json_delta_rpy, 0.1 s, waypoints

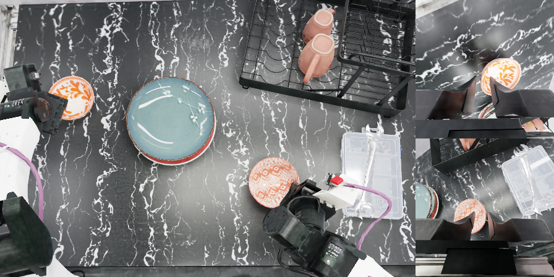R 244 -170 111, 82 -25 -52, -42 -88 -24, 35. L 437 398 63, 34 27 -90, 91 -35 24, 33. Camera 123 39 1025, 25 0 -97, -1 -100 0

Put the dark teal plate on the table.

{"right": {"rotation": {"roll": -0.2, "pitch": -0.3, "yaw": 0.1}, "grip": 0.38}, "left": {"position": {"x": -9.4, "y": -3.1, "z": 57.1}, "rotation": {"roll": 0.0, "pitch": -0.5, "yaw": 0.0}, "grip": 0.36}}
